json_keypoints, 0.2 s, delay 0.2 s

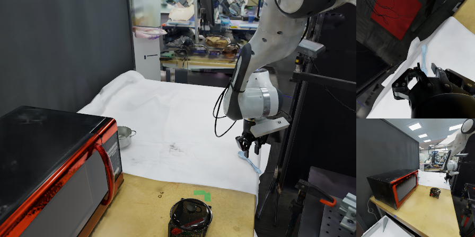R 393 -363 54, -7 -5 -100, 65 76 -8, 43. Camera 235 544 676, 42 -78 -47, -88 -48 0
{"arm": {"points": [401.2, -357.4, 173.9, 372.5, -387.4, 56.9, 413.6, -339.6, 51.7]}}

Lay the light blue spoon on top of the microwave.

{"arm": {"points": [401.7, -361.5, 135.6, 374.2, -393.3, 18.7, 413.9, -343.6, 13.3]}}
